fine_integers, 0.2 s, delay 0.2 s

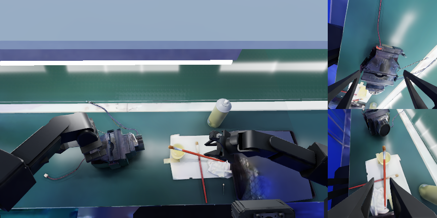R 320 -23 142, 11 67 -73, 98 -21 -5, 36. L 345 397 152, -3 4 -100, 90 43 -1, 99. Camera 95 177 896, 47 -5 -88, -4 -100 4
32037,-2280,14186,-19938,-15727,-7385,3607,34487,39674,15196,-16469,-26226,-211,9892

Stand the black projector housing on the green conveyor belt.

32289,-3013,10435,-17798,-14248,-10188,3700,34578,40690,14885,-18469,-24958,-284,9891
